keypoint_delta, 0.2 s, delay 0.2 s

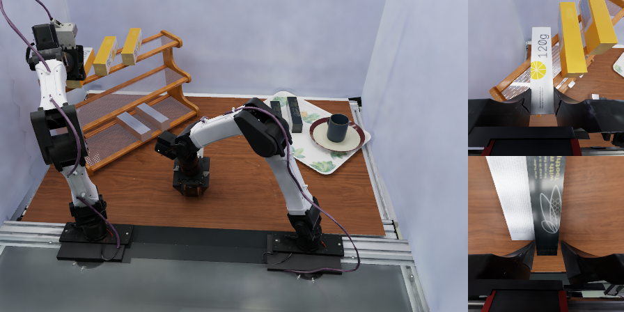R -126 981 914, 1 92 38, 100 0 -3, 59. L -482 679 1116, -2 48 87, 100 1 2, 39. Camera 1005, 1 67 74, 100 -1 0

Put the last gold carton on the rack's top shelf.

R500500500542500498461500501 L500501500526502499473503497
